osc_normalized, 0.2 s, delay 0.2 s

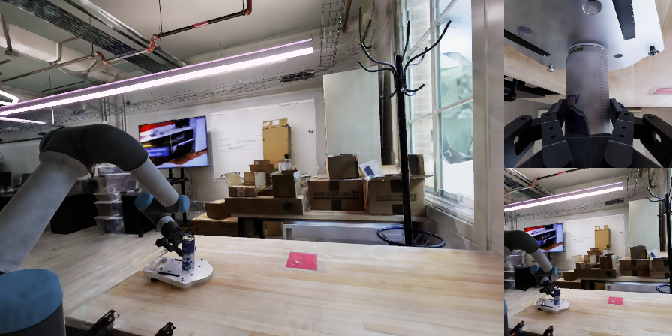R 541 45 108, -32 -82 -48, 94 -34 -4, 50. Camera -210 -500 473, 95 30 -4, 30 -95 -6

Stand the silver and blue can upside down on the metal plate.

[0.000, 0.000, 0.000, 0.000, 0.000, 0.000, 0.60]
